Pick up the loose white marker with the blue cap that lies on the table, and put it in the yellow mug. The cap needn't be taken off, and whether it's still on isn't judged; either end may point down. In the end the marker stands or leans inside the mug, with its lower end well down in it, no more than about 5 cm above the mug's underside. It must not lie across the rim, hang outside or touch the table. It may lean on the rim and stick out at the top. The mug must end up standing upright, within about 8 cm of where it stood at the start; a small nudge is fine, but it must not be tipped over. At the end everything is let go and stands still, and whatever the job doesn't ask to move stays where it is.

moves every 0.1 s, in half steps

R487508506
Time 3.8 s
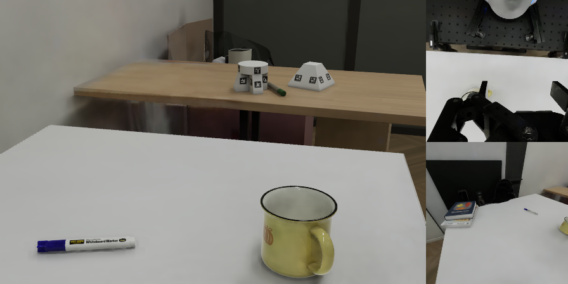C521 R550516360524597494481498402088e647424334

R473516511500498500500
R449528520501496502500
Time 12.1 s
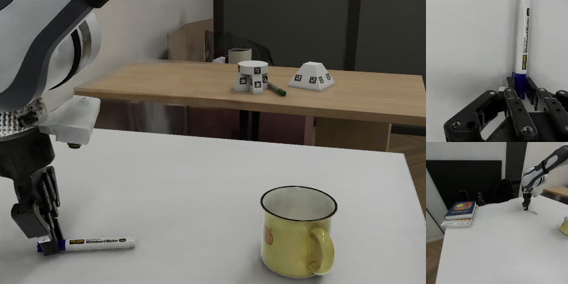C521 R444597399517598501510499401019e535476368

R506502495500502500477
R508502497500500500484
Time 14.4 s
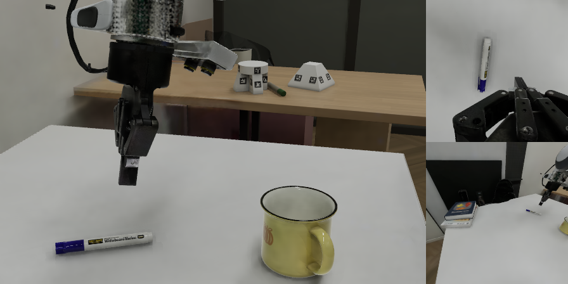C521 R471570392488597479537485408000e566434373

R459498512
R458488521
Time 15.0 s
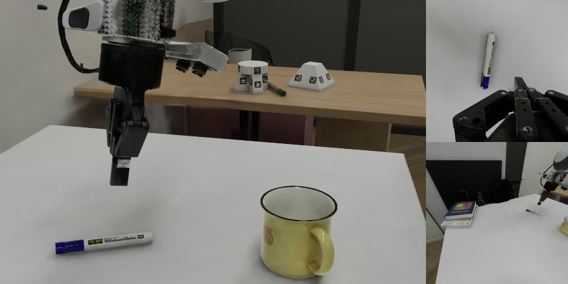C521 R468570394487597481537487408000e565435373

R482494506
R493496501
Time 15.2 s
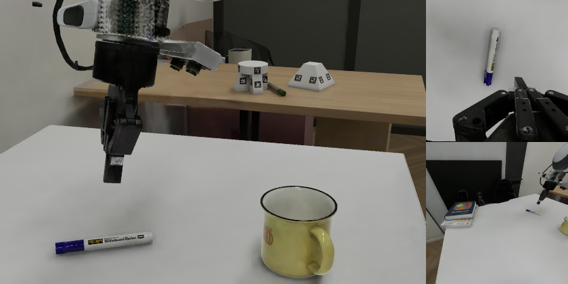C521 R466570395486597481538488408000e564436374

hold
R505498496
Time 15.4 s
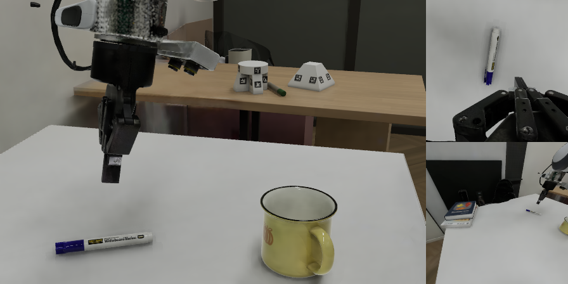C521 R466570395486597481538487408000e564436374

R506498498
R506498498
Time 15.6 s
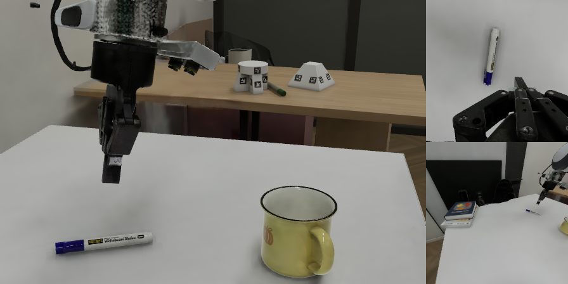C521 R466570395486597481538487408000e564436374

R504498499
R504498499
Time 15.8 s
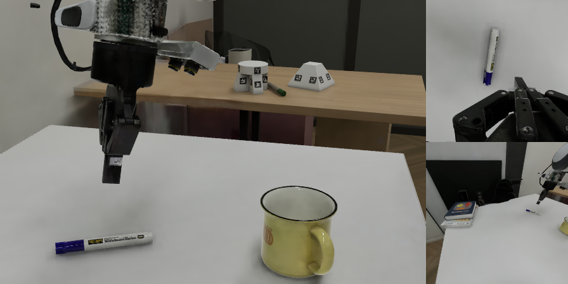C521 R466570395487597480538487408000e564436374

R500498503503502498540
R495498507505502493540
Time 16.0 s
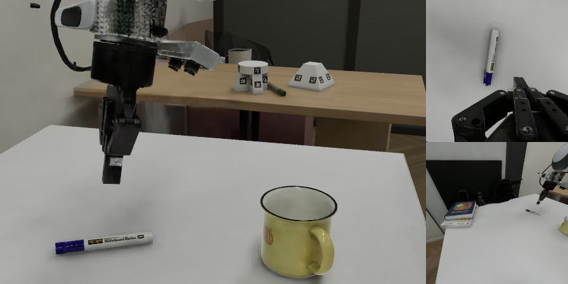C521 R466570395487597481537487408007e564436374

R482506516512506483540
R471514525517508474540
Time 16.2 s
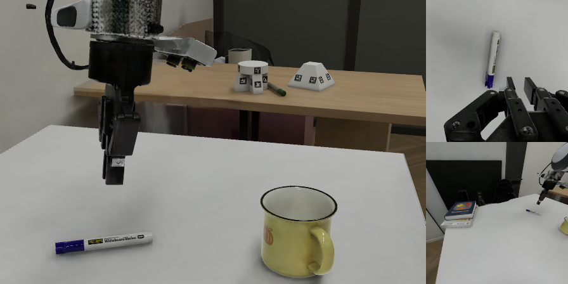C521 R466570395490598483536488408022e563436373

R464532526521512468540
R461548525522512467540
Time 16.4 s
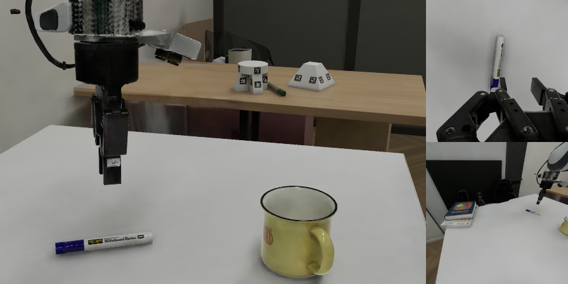C521 R465570398500599490532490406046e559439371

R467546519516508475540
R471550518515508478537
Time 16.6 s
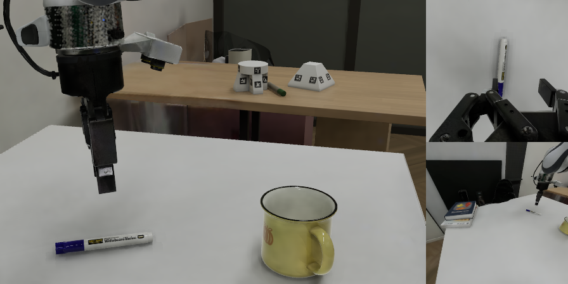C521 R463574398507600494529493405066e554443370

R478548517514508479527
R481542518514508479518
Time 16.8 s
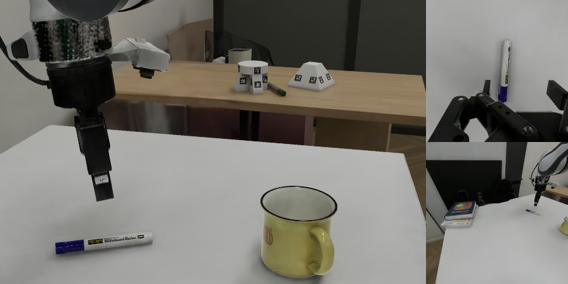C521 R462577399512599498527494404084e551447369

R482532512510506484508
R483530508510504487500
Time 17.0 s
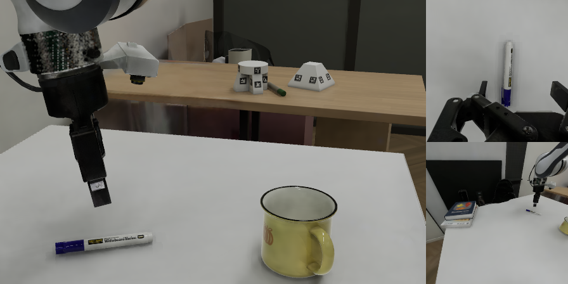C521 R462579400517599500525496403088e548450368

R486526508508504488500
R489526506508504488500
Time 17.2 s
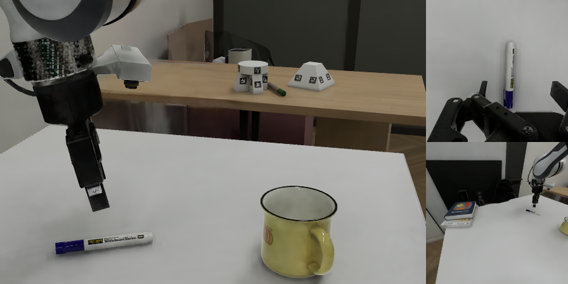C521 R462580400520598502524498403088e546452368

R489524506507504489500
R490526503505502491500
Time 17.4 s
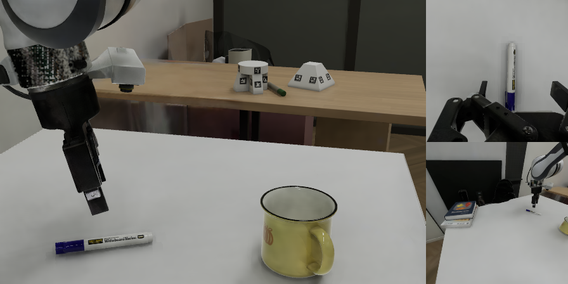C521 R461581401523597504523499403088e545454367

R490526503505502493500
R490522503
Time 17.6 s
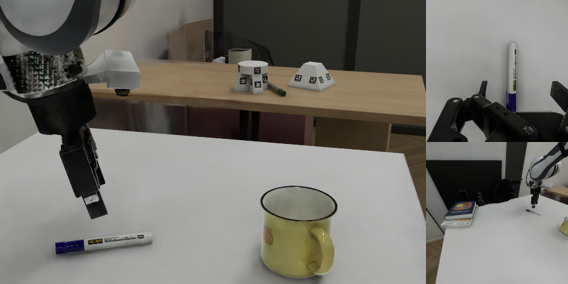C521 R461582401524597505522499402088e544456367

R492516503
R494512502
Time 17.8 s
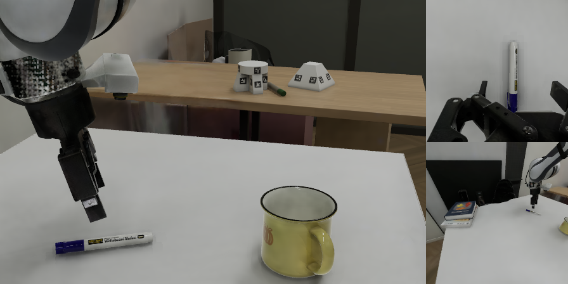C521 R461583401525597505522500402088e543456367

R496508501
R496506501
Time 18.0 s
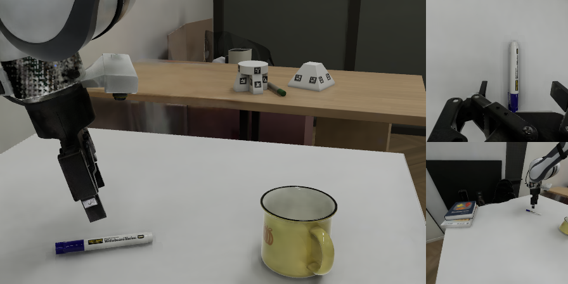C521 R461583401525597506522500402088e543457367

R496506498
R496508498
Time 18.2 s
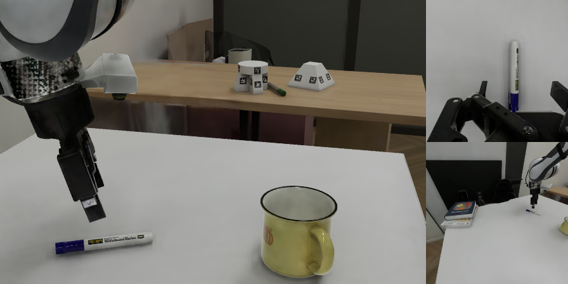C521 R460583401525597506522500402088e543457367

R498506497
R499504498
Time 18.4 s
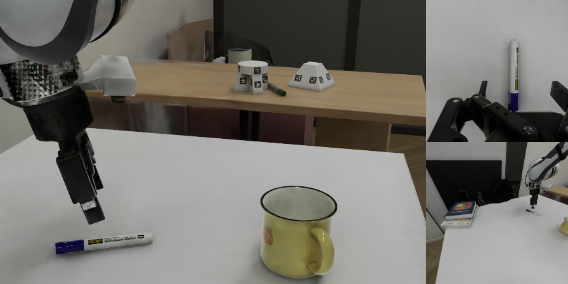C521 R460584401525597506522500402088e542458367

hold
hold
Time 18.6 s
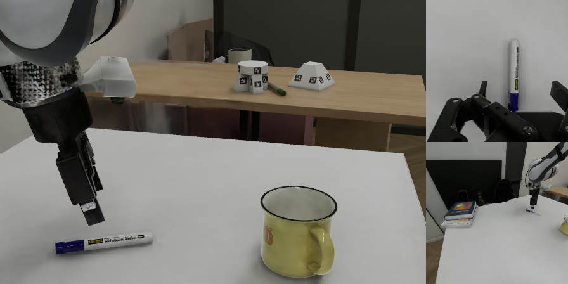C521 R460584401525597506522500402088e542458367

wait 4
R500514497497498500500
R498530497
R498544497
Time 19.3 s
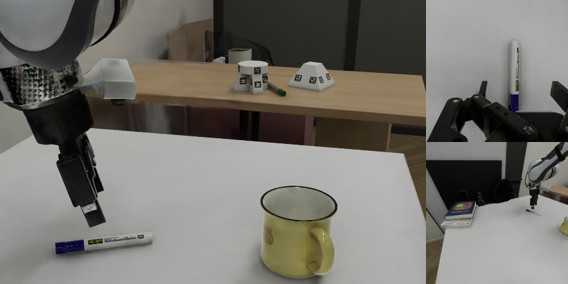C521 R460585401525597506522500402088e542458367

R496548498
R492546499
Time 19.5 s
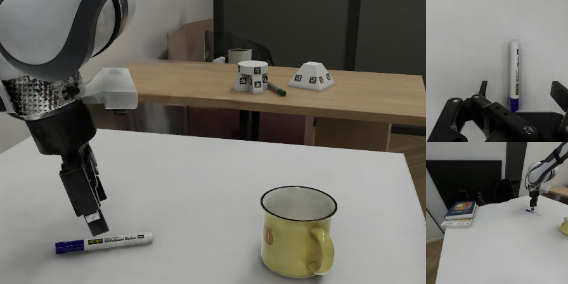C521 R461589401527596505522499402088e541460367

R487540500
R486532501
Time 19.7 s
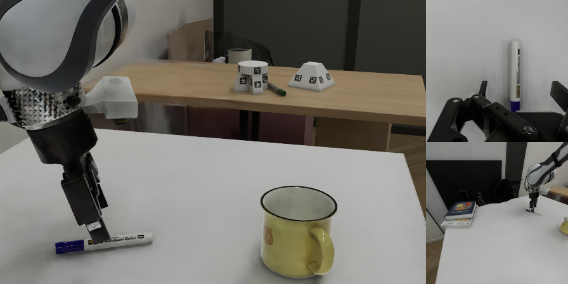C521 R461592401527596505522499402088e540462367

R486528501
R486526501
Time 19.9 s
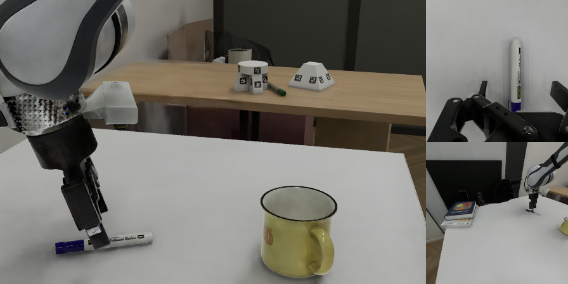C521 R461593401527596505522499402088e540463367

R487522500
R487522500
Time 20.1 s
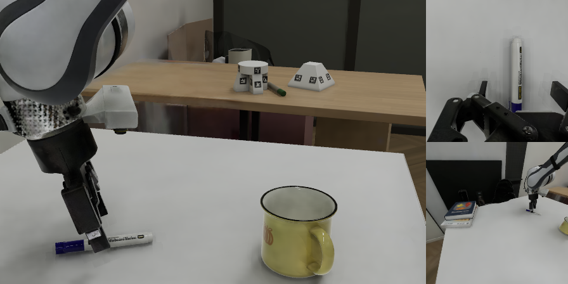C521 R461594401527596505522499403088e539464368

R488518502
R488514502
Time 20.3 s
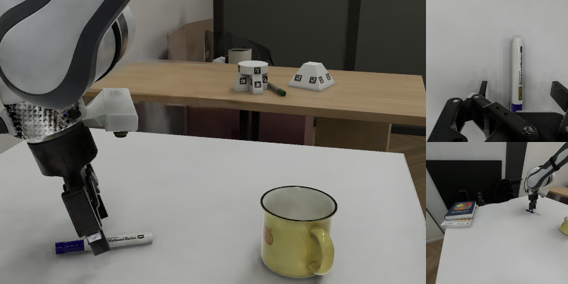C521 R461595401527596505522499403088e539465368

R488510502500498503460
R488508502500498503460
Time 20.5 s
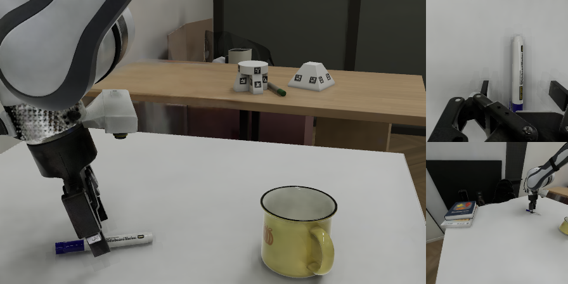C521 R461596401527596505522499403080e539465368

R490506500500498503460
R493506501500498503460
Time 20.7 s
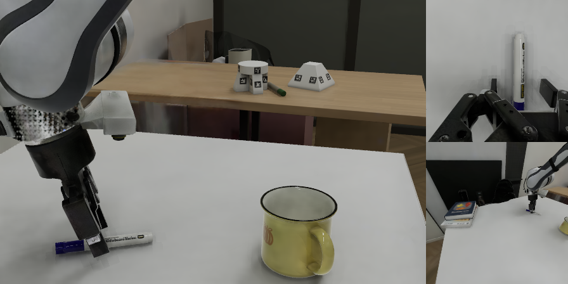C521 R460596401526596505522499403059e539466368

R497504500498498501460
R499500498498498501460
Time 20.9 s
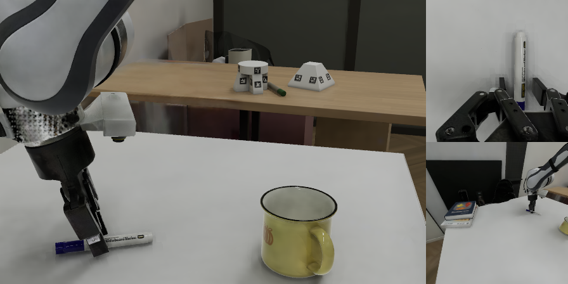C521 R460597401526596505523499403038e539466368

R502498499498498501460
R502498499500500500466
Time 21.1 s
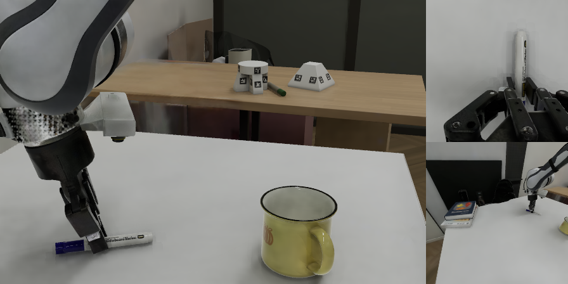C521 R459597401525597505523499403019e539466368

R503498498499500498477
R503498498499500498484
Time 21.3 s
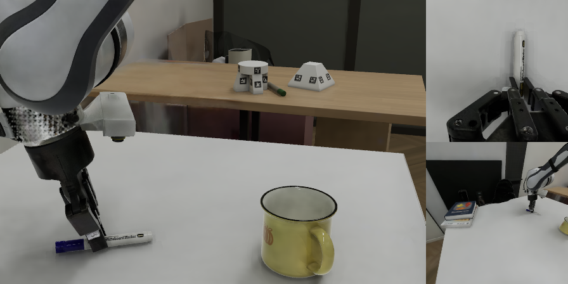C521 R459597401525597505524499403015e539466368

R503498498499500498484
R503498498499500498484
R503498498
R503498498
R503498498
R503498498
hold
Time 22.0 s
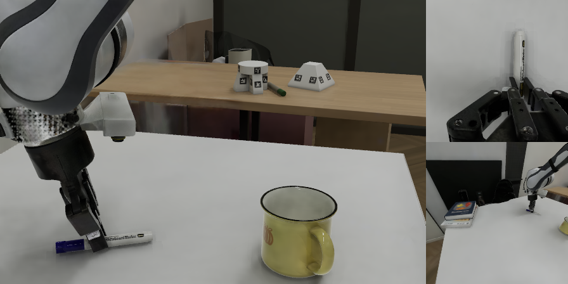C521 R459597401526597505524499403015e539466368

hold
hold
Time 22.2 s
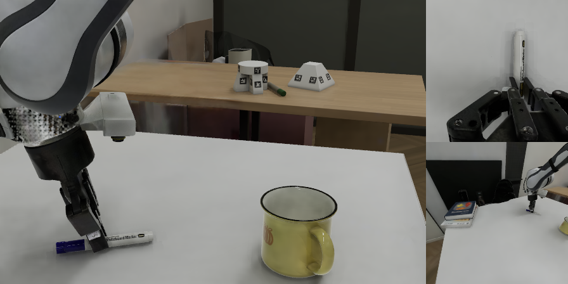C521 R460597401526596505524499403015e539466368

hold
hold
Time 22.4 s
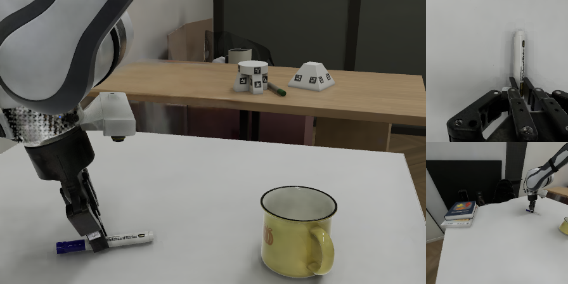C521 R460597401526596505524499403015e539466368

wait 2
R503488500
R504478499
R519458498493494511490
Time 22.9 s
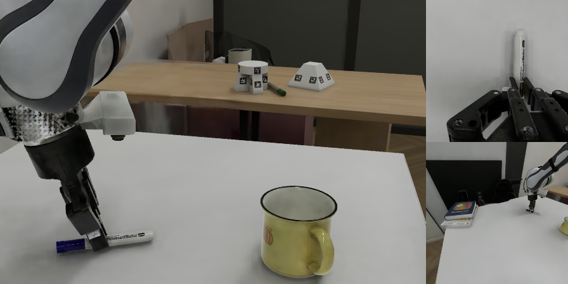C521 R460596401526596505524499403015e539465368

R533438494488488520490
R558422490481484531490
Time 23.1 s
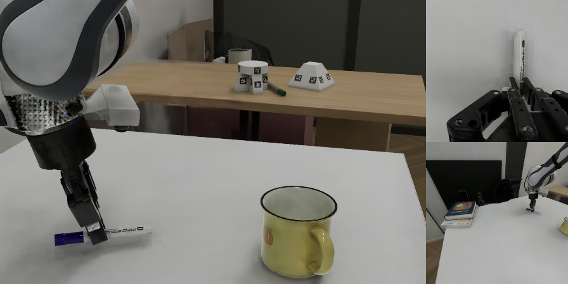C521 R460593401522598503528497404015e541461369

R584410484477480536490
R606406479475478540490
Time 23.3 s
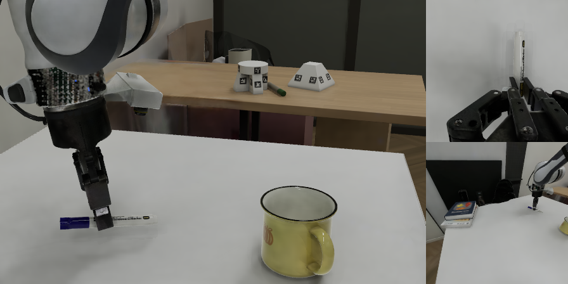C521 R463587401513599497533493406015e547453372

R620406474477476541490
R626410469477476541490
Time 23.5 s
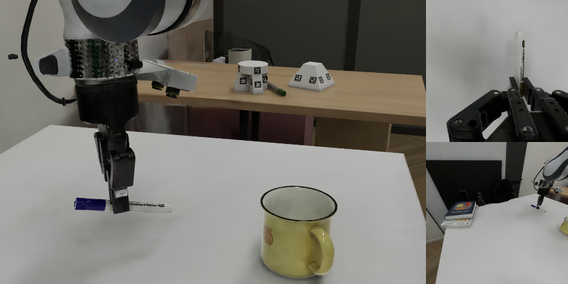C521 R469581400503599490540490409015e556444374

R629416469480476542490
R626420472480476542490
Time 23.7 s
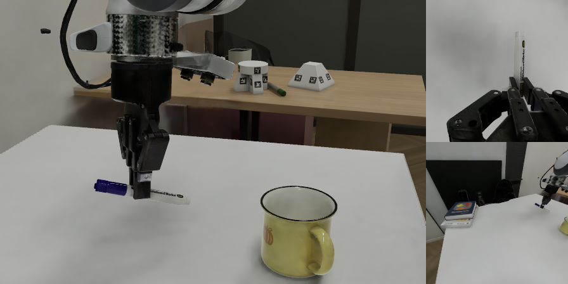C521 R476575398493598482546487412015e565436376

R627422476482476542490
R625424480484476541490
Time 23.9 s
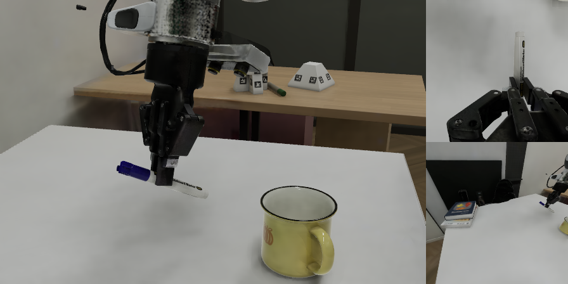C521 R483569395484595473554486417015e574430376

R624426486487478541490
R622430487488478540490
